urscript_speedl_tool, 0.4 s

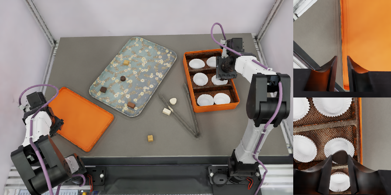R 323 885 604, 2 88 47, 100 -1 -3, 34. L -426 897 351, -35 91 21, 54 1 84, 23. Camera 951, -3 87 49, 100 4 0

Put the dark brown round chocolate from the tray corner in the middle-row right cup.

speedl(in_tool([0.000, 0.002, 0.002, 0.00, 0.00, 0.00]), a=5) # right
rq_move(181) # right
speedl(in_tool([0.000, 0.000, 0.000, 0.00, 0.00, 0.00]), a=5) # left
rq_move(194) # left
